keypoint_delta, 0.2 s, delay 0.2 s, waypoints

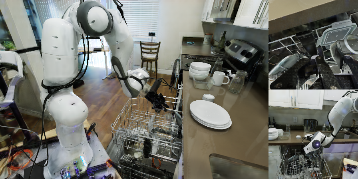R 218 517 691, 78 59 -21, -42 25 -87, 24. Camera 484, 1 48 88, 100 -2 0

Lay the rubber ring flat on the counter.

R499551460496505502496510514
